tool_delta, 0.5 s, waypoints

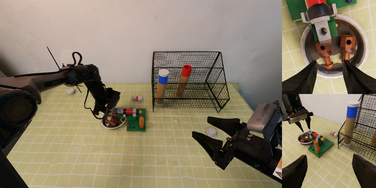R 171 310 159, -59 36 72, 79 4 62, 69. L -164 468 344, 14 99 1, -29 5 -96, 37. Camera 548, -2 73 69, 100 2 0

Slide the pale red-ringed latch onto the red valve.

R500500501500499499501 L541377515526501477499
